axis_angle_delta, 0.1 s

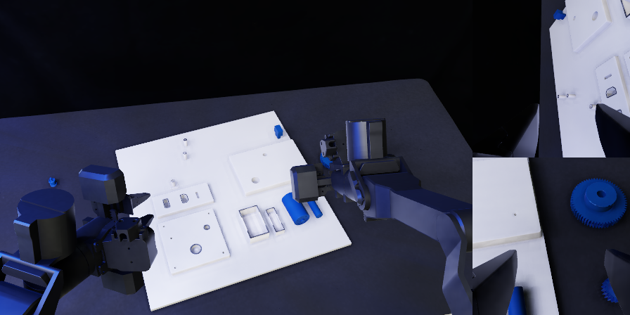R 377 -256 84, 72 1 -69, 2 -100 0, 51. L 278 80 185, 73 -56 -39, -47 0 -88, 33. Camera -109 -10 734, 65 -8 -76, -14 -99 -1

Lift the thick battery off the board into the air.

right position: -5.2 3.9 -0.2; rotation: 0.00 -0.11 0.99 8.2; gripper: 5.2
left position: 0.0 0.0 0.0; rotation: 0.60 0.72 0.36 0.1; gripper: 3.4
